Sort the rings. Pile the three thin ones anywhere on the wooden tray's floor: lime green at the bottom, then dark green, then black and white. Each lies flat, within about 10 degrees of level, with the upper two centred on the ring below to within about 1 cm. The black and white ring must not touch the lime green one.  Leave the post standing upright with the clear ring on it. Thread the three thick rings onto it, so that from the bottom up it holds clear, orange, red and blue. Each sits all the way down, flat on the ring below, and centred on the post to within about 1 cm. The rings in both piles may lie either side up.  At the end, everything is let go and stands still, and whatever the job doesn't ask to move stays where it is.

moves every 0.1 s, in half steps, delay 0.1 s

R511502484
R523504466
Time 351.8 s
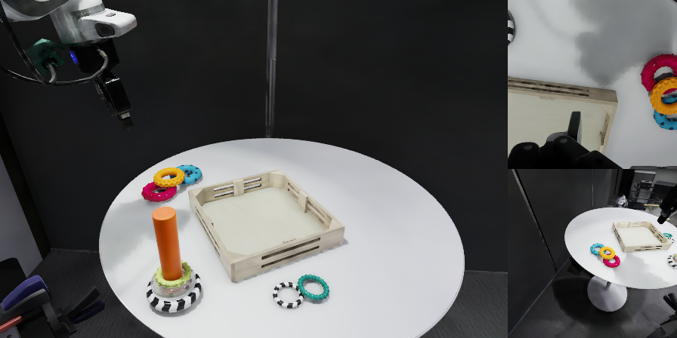C529 R430568418514598511443498582088e371459312

R539508442499508510500
R551506424499516517500
R544500432501516516500
R542498428498520520500
R537498424498522523500
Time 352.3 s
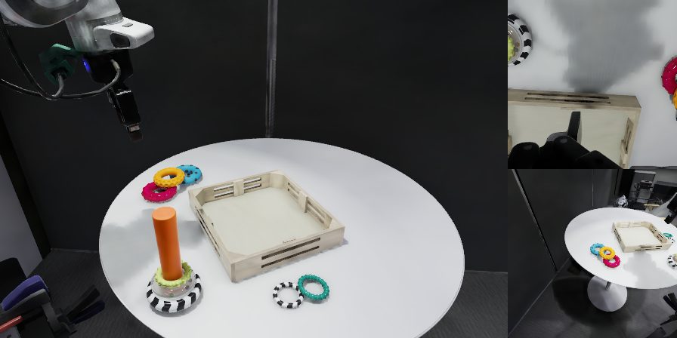C529 R438571409508599510451495587088e372459311

R535498425499522524500
R540498422500522526500
R543500418498524527500
R538500426498522527500
R541502426498522527500
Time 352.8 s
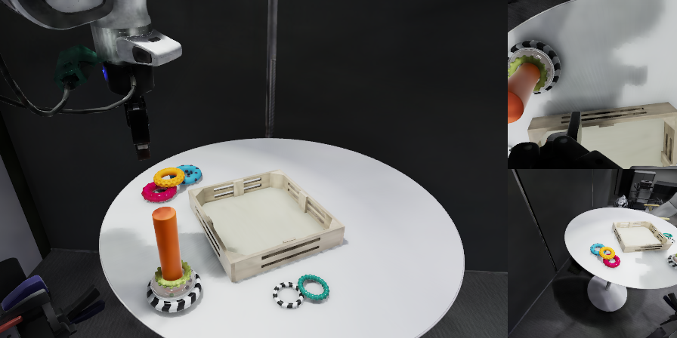C529 R447573394493599508469490594088e375459310

R543504430499524529500
R544504439499522529500
R547510439499524529500
R551516439500524531500
R548518445499522529500
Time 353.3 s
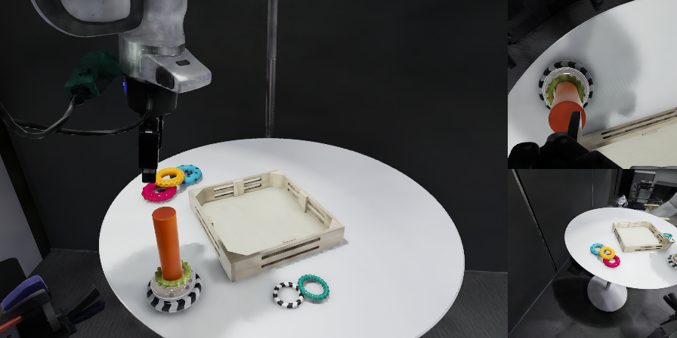C529 R455575379479597509487488598088e380459311

R548528445500524531500
R548538448499524532500
R542538454500522531500
R536554467500524531500
R528568480500526531500
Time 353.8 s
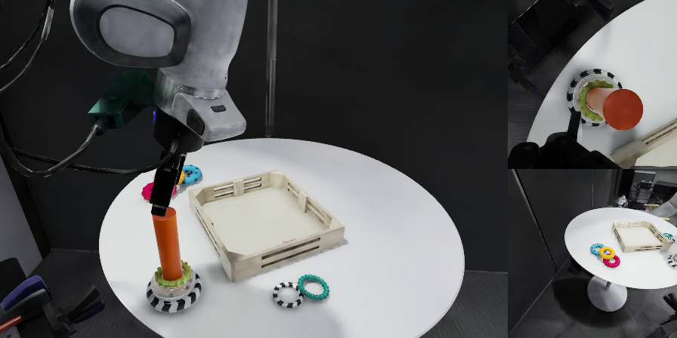C529 R461582369467594512503488599088e390460315

R521570489499522529500
R513578499500522531500
R510582505500524531500
R508576509499524529500
R505580508500526531500
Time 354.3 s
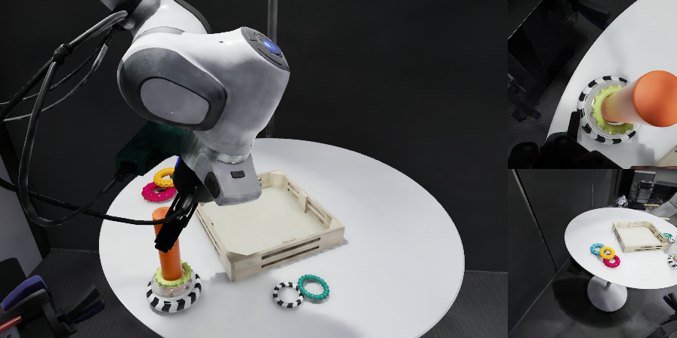C529 R462599366453586518523492597088e405465323

R505582511500528531500
R506570510501524528500
R506564510500522526500
R506554513501520523500
R506546513500518522500
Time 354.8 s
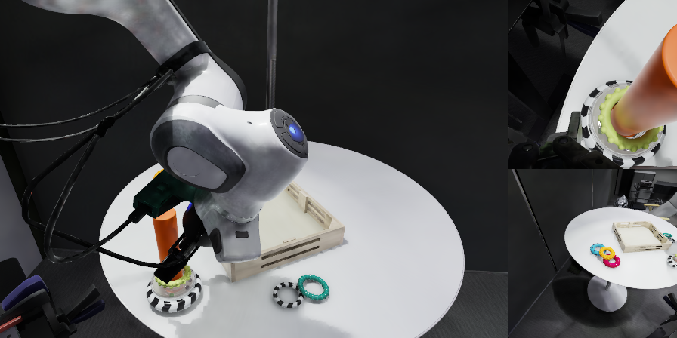C529 R461613366445580524536496593088e418472329

R506530513501516516500
R506522513500512512500
R506516513501508509500
R506512513502506506500
R506512513502506506500
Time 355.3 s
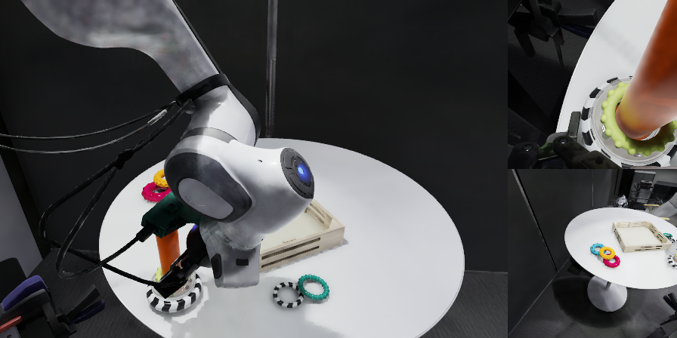C529 R460620367441576527542500591088e425477331

R506510513502506506500
R506512513502506503500
R507514515502504503500
R509512513
R510508512
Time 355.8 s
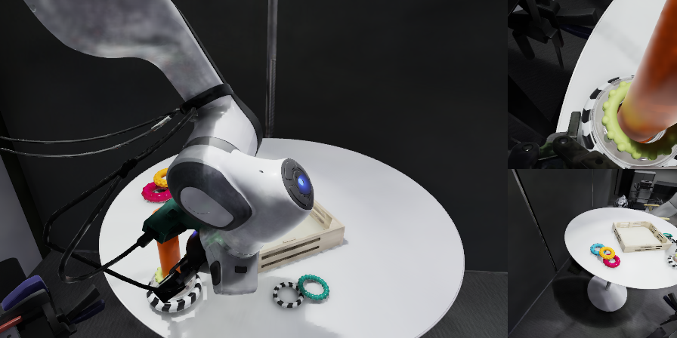C529 R459623367440575528543501590088e426478333

R512504511
R512502511
R512500511
R512498511
R510500508
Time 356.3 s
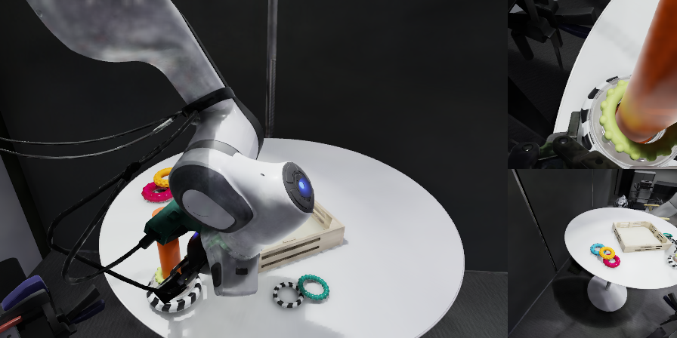C529 R460624368440575528543501590088e427479333

R506500506
hold
hold
hold
hold
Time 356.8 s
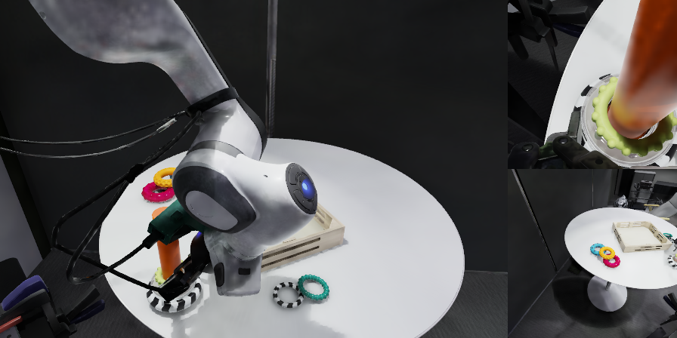C529 R461624369440574529544500590088e428480333

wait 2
R500498500500500500460
R499498498500500500460
R499498498500500500460
R499498498500500500460
R496506498498500501460
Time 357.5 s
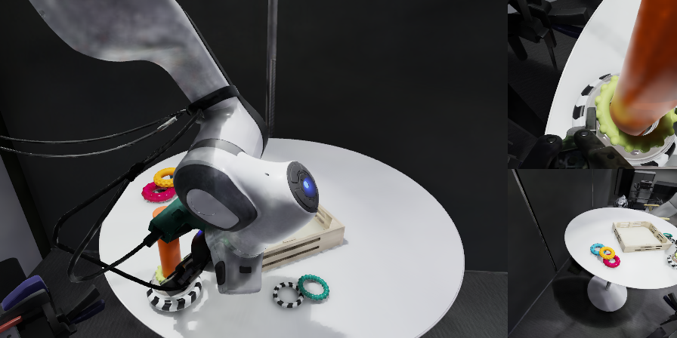C529 R461623369440574530544500590065e428479332

R493506497498500501460
R496506498498500501460
R496506498
R496506498
R496506498
R496506498
R493496497
R492486495
R491470494
R488456493
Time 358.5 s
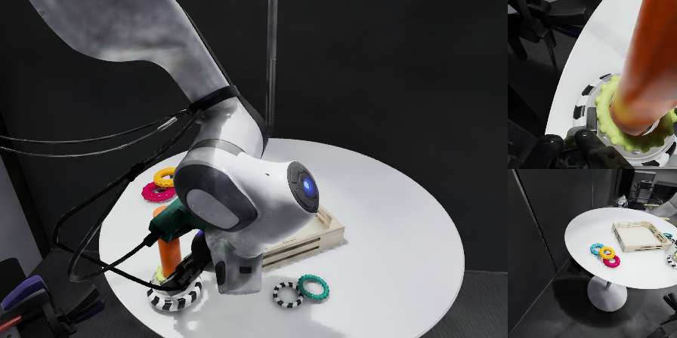C529 R461623369440574530545500590064e428479332

R488434493
R490412492
R493388493
R495374492
R494364490
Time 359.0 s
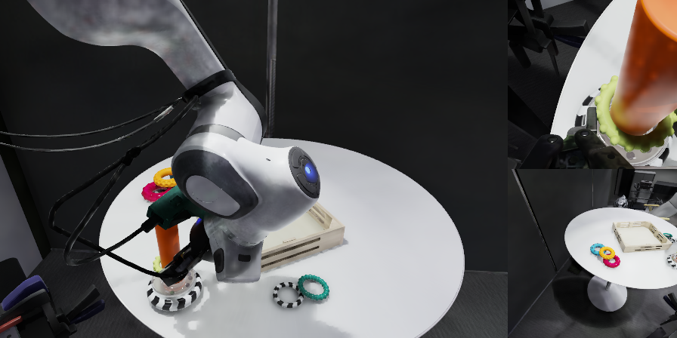C529 R461614370439574529545501589064e423475330

R491362487
R491362487
R489364486
R489372486
R488380484
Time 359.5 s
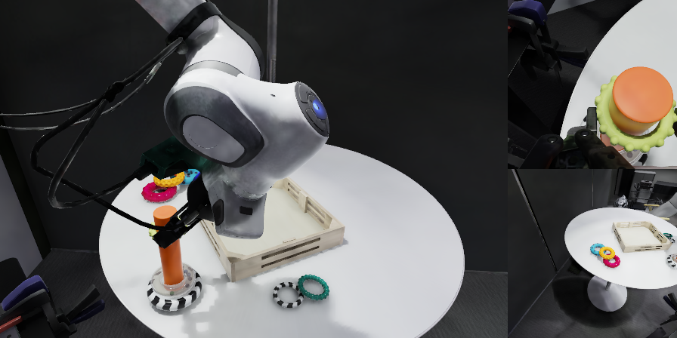C529 R461594370439574530545501589064e413468325

R490410485
R492438484
R492462484
R492474484
R492476484
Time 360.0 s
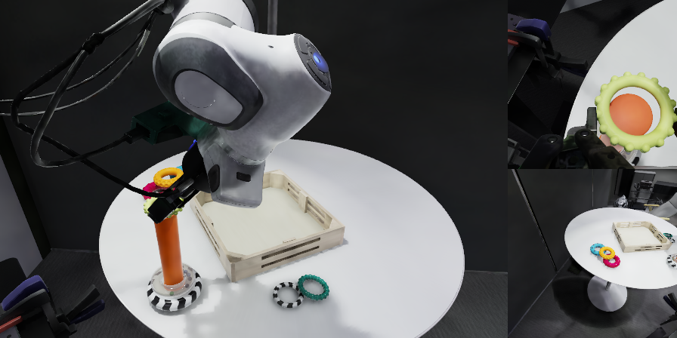C529 R461586370440574530545500589064e408465322

R494478487
R495480492
R497486495
R496494498
hold
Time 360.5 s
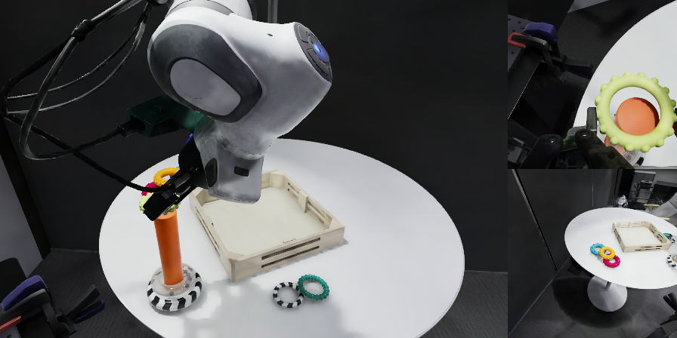C529 R460582368440574529544500590064e406464320

R500504500
R501506502
R504504502
R504504502
R504504502
R504504502
R504504502
R504504502
R511486510
R515468516
R533470541500502500490
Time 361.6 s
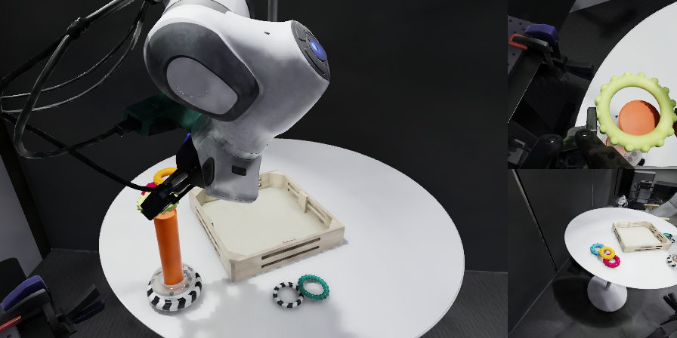C529 R460582368440574529545501590064e406464320

R547474563
R544484565501502502490
R548504576502504503490
R552520581502506503490
R557532585502506503490
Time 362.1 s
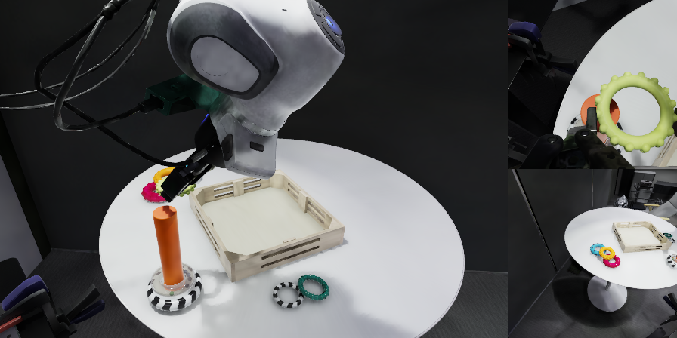C529 R467579376442576530546500589064e408466323

R550528570502504503490
R555534572501506502490
R558538577503506501490
R565542584503508501490
R556536573503506501490
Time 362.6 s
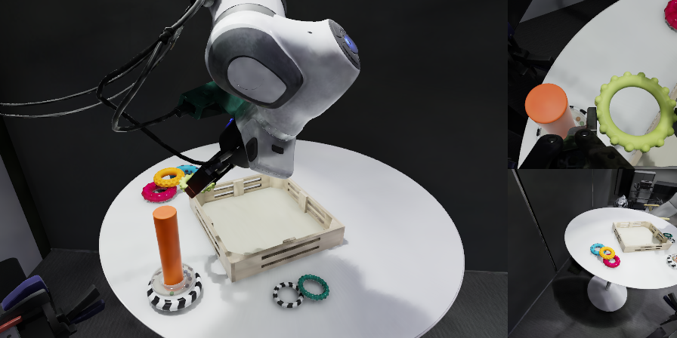C529 R474584387441575531548501588064e417472329

R557542575502506499490
R559546578503508498490
R564550585503508498490
R553540573504506500490
R553546573503506501490
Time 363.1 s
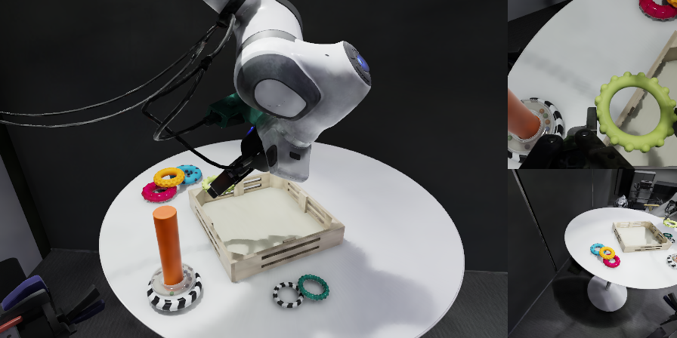C529 R482592397442575533550501586064e426479335

R556552573503508501490
R561560577503508498490
R552552567503508498490
R549558566504508500490
R547562567504508500490
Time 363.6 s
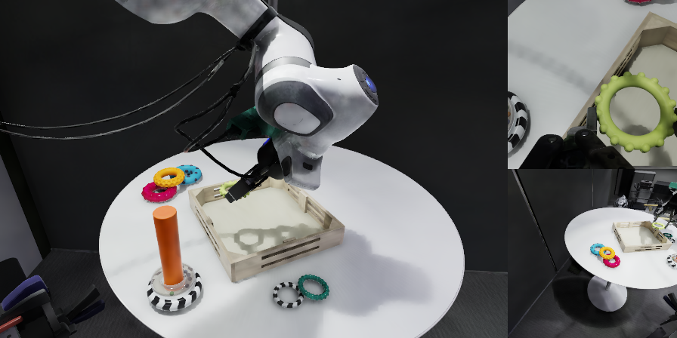C529 R489601406443575534553502585064e434489340

R552570571504508500490
R544558562503508498490
R542566559503508498490
R540572555504508500490
R538572552504508500490
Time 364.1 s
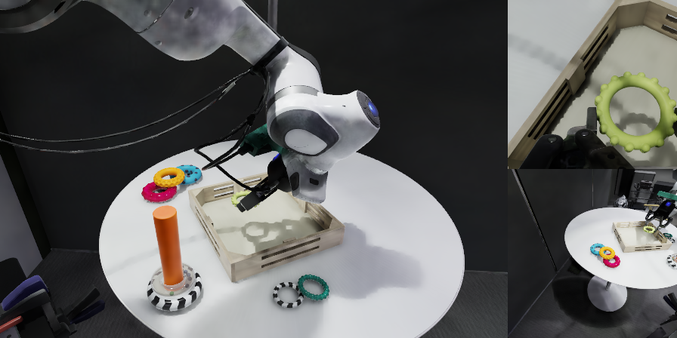C529 R495614414444575535555502583064e441501345

R535574547504508500490
R531570542504508500490
R526560538504508500490
R523542533504506500490
R519532530505506497490
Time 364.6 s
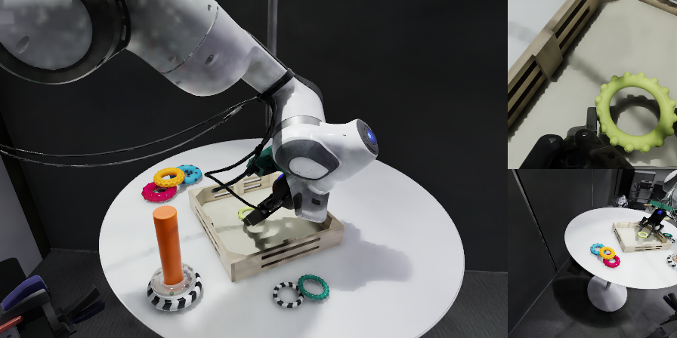C529 R498627418444575536557503582064e445511347

R518526529505506497490
R517522527505506497490
R515520524504506500490
R513520525504504500490
R512520523504504500490
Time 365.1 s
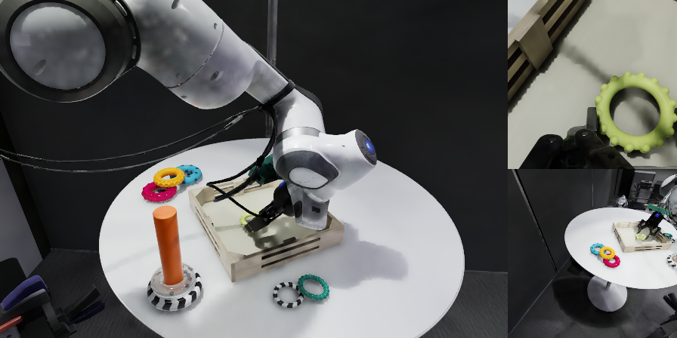C529 R499631419445575537558503582064e446515348

R512520523506504498490
R511518521506504498490
R511512521506504498490
R513506520506504498490
R512504519506504498490
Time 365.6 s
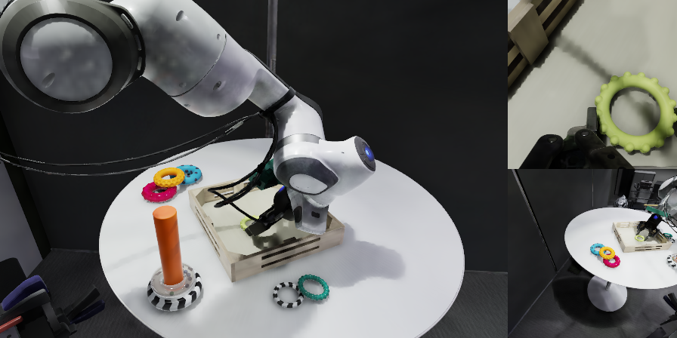C529 R499634419445575537558503582064e446517349

R510504520506504498490
R510504520506504498490
R510504520506504498490
R510504515
R506504510
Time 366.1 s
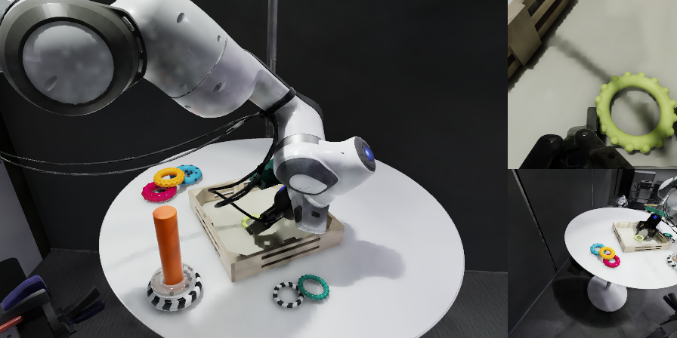C529 R500634421445575538559501581064e447518349

R505502504
hold
hold
hold
hold
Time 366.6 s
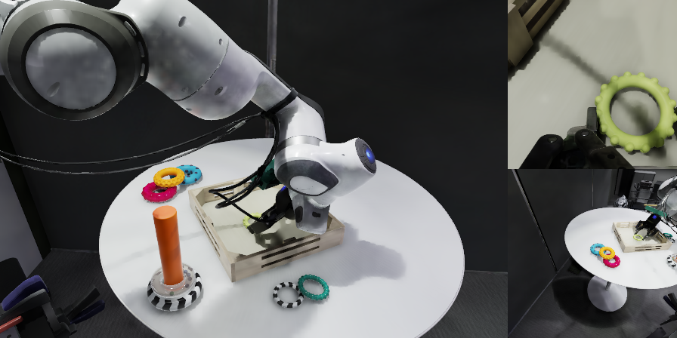C529 R501634422446574540559500580064e447519348

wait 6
R499502498500500500514
R499502498500500500512
R499500498500500500512
R499498498498500501505
R500476496
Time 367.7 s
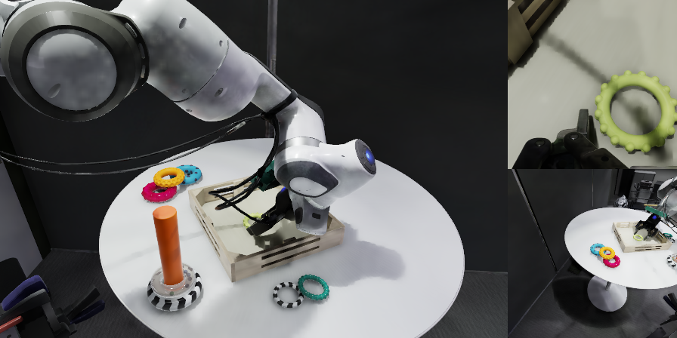C529 R501634422446574540559500581076e447519348

R500458493
R509430477494492494512
R516406459491484489512
R524400437489478486508
R523404421487476487500
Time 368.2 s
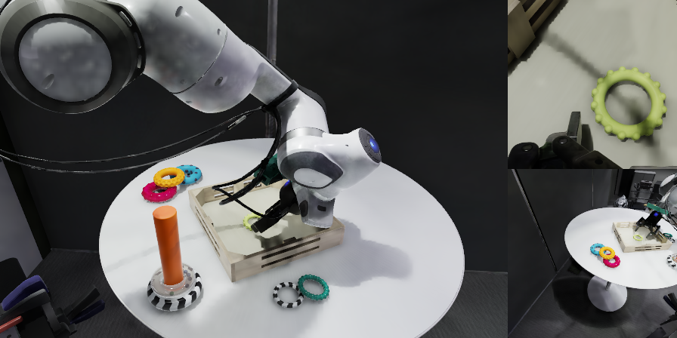C529 R504629420448577537557498582088e447516348

R521416411487476487500
R521432403485476488500
R519446400485476488500
R518452398486476490500
R506460420488482493500
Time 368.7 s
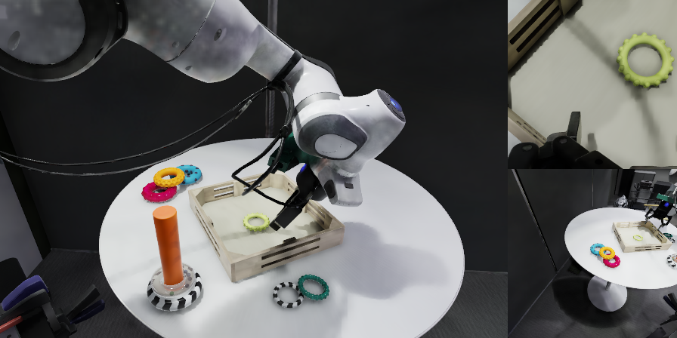C529 R514618405454586524543497590088e445509345

R506464420488482493500
R509468414487480491500
R517468404486478490500
R507470422488484493500
R509480421488484493500
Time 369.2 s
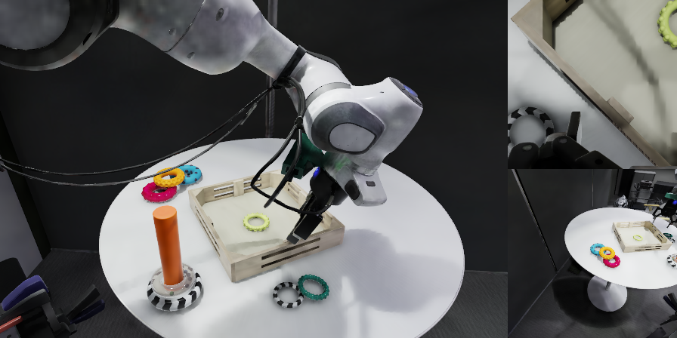C529 R520617393459590516534499594088e445507343

R513490416487482491500
R520500409488478489500
R522520415488478484500
R522538422488478484500
R512540438489482486500
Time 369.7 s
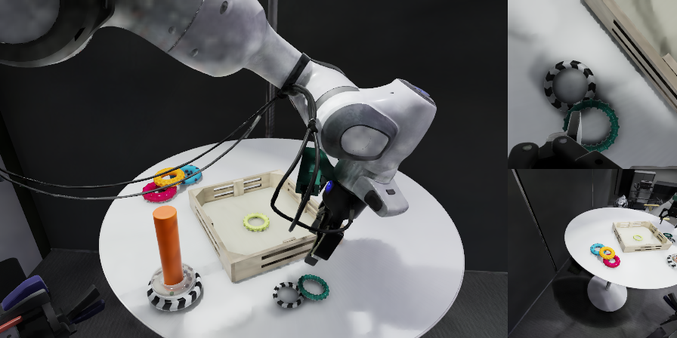C529 R527620378465594505521503598088e446507341

R506544454490484488500
R502542466491486489500
R502538473489486490500
R499526479490488492500
R498520485491492494500
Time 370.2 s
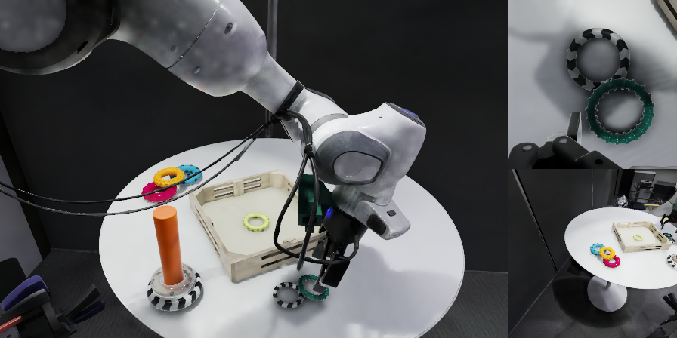C529 R528630373471596499513505599088e446508342

R497514488494494494500
R498510485495496496500
R498510485493496497500
R498506485493498497500
R499508487494498499500
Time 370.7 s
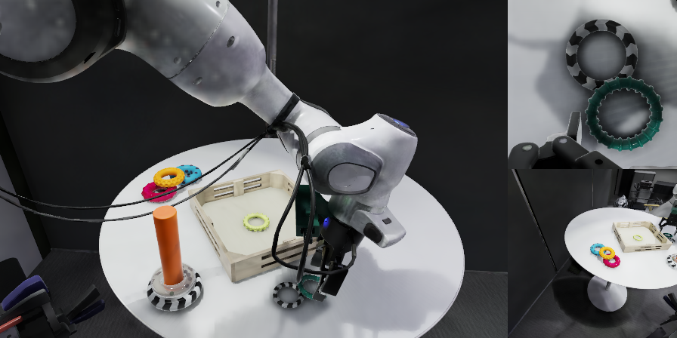C529 R528634372472596498511505599088e447510343

R500508488
R500504488
R501500490
R502494492
R503490493
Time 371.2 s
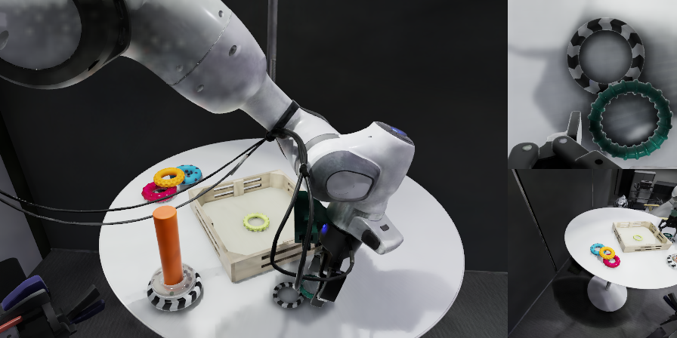C529 R528637372472596497511506599088e447511343

R503490493
R503490493
R503490493
R501490494
R501490497
R499492498
